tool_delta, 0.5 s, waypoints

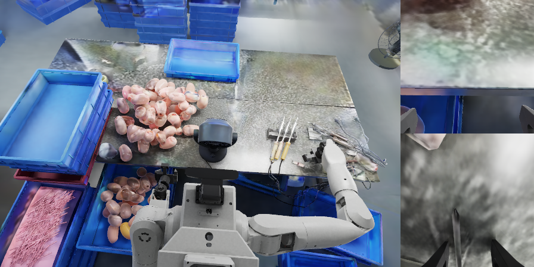R 775 1291 552, 14 99 2, -20 0 98, 37. L -173 1297 473, 6 60 80, 100 -2 -6, 89. Camera 1304, 2 87 50, 100 -2 0

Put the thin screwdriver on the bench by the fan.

R500500502500500500463
